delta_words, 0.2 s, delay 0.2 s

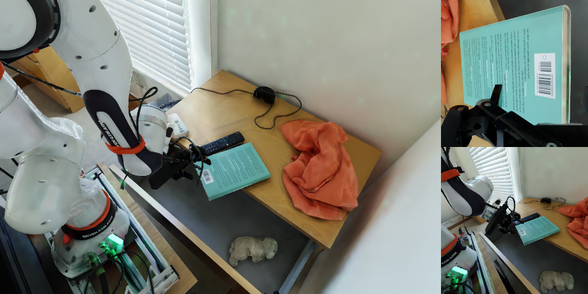R -58 753 455, 69 72 5, -69 68 -24, 85. Camera 807, 1 80 59, 100 -1 0

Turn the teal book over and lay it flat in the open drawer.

R left 6 down 11 near 6 ccw 3 tipright 2
